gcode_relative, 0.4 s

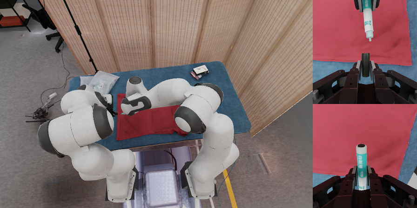R 397 191 137, -4 20 -98, -98 -22 0, 17. L 383 315 132, 4 -30 -95, -99 -12 -1, 16. Camera -161 23 1167, 51 -1 -86, -3 -100 -1

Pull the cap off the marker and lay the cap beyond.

T1 G91 G1 X-32.1 Y46.9 Z-8.3 A0.0 B0.0 C3.8 S0.0
T2 G91 G1 X16.8 Y50.2 Z-17.1 A-0.4 B0.2 C-16.2 S0.0
